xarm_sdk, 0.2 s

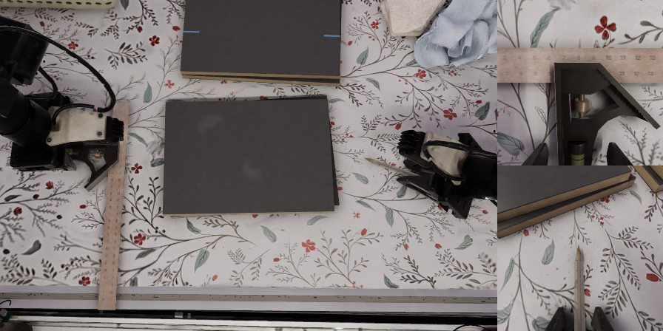R 255 -219 13, 27 70 -66, 93 -36 0, 24. L 281 271 23, 0 -24 -97, -100 0 0, 46. Camera -7 -1 875, 30 1 -95, 1 -100 -1
right.set_servo_cartesian([254.8, -219.2, 13.4, 180.0, -48.4, 69.1])
right.set_gripper_position(215)
left.set_servo_cartesian([280.9, 270.7, 23.1, 180.0, -13.7, -89.9])
left.set_gripper_position(412)

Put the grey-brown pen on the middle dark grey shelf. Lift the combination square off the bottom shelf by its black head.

right.set_servo_cartesian([254.2, -220.2, 11.5, 180.3, -47.7, 68.4])
right.set_gripper_position(212)
left.set_gripper_position(405)
